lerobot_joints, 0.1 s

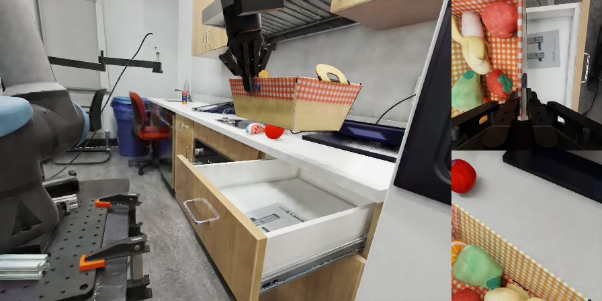R joints -199 -104 115 -116 -84 68, 471 6 195, 29 2 -96, -96 -7 -29, 7. Camera 217 -464 175, 38 89 -26, 92 -38 7
{"j1.pos": -199.3, "j2.pos": -104.5, "j3.pos": 115.1, "j4.pos": -116.3, "j5.pos": -83.6, "j6.pos": 67.6, "grip.pos": 8}

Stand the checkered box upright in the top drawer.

{"j1.pos": -199.4, "j2.pos": -104.0, "j3.pos": 115.6, "j4.pos": -117.4, "j5.pos": -83.6, "j6.pos": 67.6, "grip.pos": 0}
